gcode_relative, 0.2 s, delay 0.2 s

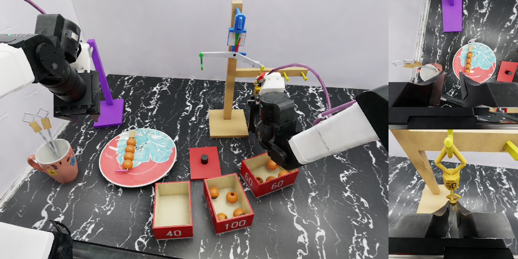R 477 -65 88, 97 15 -20, 16 -99 2, 16. L 304 349 179, 58 23 -78, 30 -95 -6, 41. Camera -106 12 552, 72 13 -68, 16 -99 -2

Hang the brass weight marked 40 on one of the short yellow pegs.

T1 G91 G1 X-11.0 Y-4.3 Z-2.0 A-0.1 B0.2 C0.1 S0.0
T2 G91 G1 X31.6 Y-14.4 Z-26.6 A-2.9 B8.8 C-1.5 S41.6
